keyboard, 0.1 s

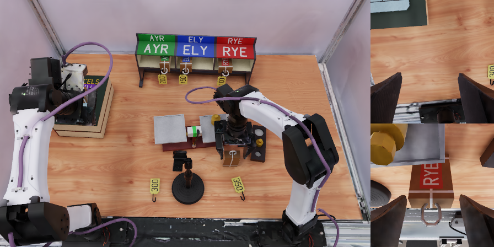R 158 891 402, 1 100 -10, 100 -1 1, 73. L -305 718 437, 6 86 50, 99 1 -13, 74. Camera 965, 0 86 50, 100 0 0

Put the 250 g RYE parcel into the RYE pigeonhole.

L> x1
